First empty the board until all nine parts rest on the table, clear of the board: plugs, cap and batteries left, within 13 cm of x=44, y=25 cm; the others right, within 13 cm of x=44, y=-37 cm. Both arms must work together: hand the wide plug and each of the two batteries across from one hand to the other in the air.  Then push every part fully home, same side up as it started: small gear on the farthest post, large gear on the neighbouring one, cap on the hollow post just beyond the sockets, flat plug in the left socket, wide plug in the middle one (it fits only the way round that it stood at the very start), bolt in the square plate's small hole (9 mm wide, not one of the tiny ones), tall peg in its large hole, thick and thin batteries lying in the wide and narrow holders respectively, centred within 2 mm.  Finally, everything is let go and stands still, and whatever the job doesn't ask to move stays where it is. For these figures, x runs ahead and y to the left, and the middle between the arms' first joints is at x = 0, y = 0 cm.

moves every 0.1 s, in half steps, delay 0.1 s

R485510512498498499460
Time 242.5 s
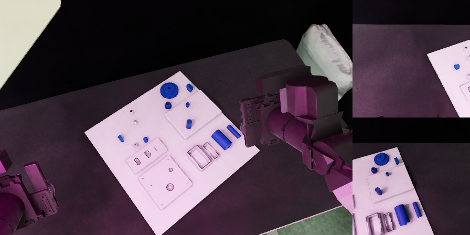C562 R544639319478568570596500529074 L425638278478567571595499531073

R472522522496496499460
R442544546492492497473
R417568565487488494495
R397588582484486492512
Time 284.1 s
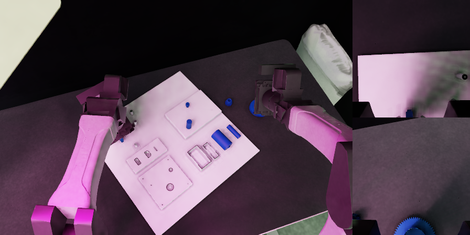C562 R565687360497572570600500503030 L455686330476592532580501560027

R499508497
R499508497
R499508497
R499508496
R499508496
R499506496
R499506496
R499506496
R499506496
R499506496
R501502496497500501524 L499500497500500500473
R501498496497500501524 L499500497500500500473
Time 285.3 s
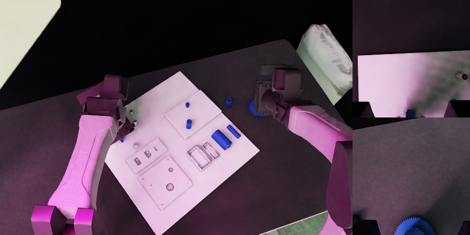C562 R565687360497571570600500503030 L455686330476592532580501560021

R499496496497500501523 L499500497500500500486
R497492495497498501505 L501500498500500500494
R497470495 L501500498500500500494
R497448495 L501500498500500500494
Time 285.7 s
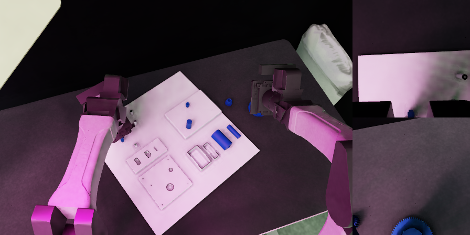C562 R566687360497571570600501503053 L455686330476592532580501560007

R484426478487488496500 L499478497
R470402463477476492500 L497454497502500501494
R455404447467460485500 L458446482506512502494
R437414430460448482500 L417442470510524501494
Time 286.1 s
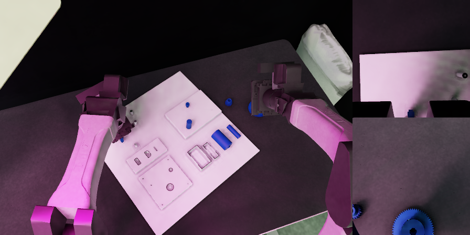C562 R565685357496579561600499508053 L454685329476592532581501559007

R429440415454442480500 L380454456506536500494
R434464402448442480500 L359454468511542499494
R449484405448446480500 L371460489517544499494
R460492411449452481500 L394474488513548500494
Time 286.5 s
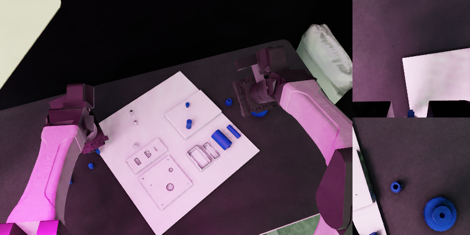C562 R552678346489592538592496538053 L432682318479593530587504548007

R469488422457458484500 L423484491511546499494
R471478435465462486500 L439488494511544499494
R475472454476470490500 L464498501511534499494
R480474466482474492500 L482504509513524500494
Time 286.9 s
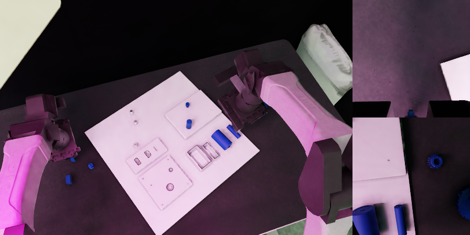C562 R546681336492599513583500555053 L420686313486594532595503532007

R488478479491482495500 L493500515515514501494
R494482494498488499500 L498498518515510501494
R497478503504494501500 L499502516511506499494
R497476509508496503500 L499506516509504499494
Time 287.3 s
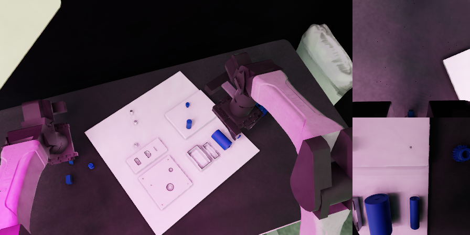C562 R545682332493600505580502560053 L419687314487593535596503528007

R497476509508498503500 L500506513507504498494
R497476509508498503500 L501506509505502497494
R497476509508498503500 L502506507503502497494
R497476509508498503500 L501506504
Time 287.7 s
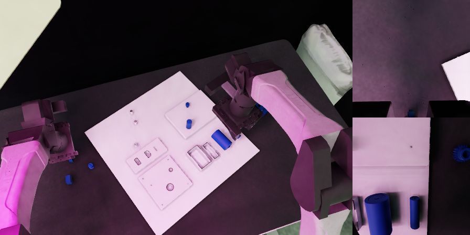C562 R545682332493600505580502561053 L419687315486592537596503527007

R497476509508498503500 L501506504
R497478509508498503500 L501506504
R497478509508498503500 L501506503
R497478509508498503500 L501506503
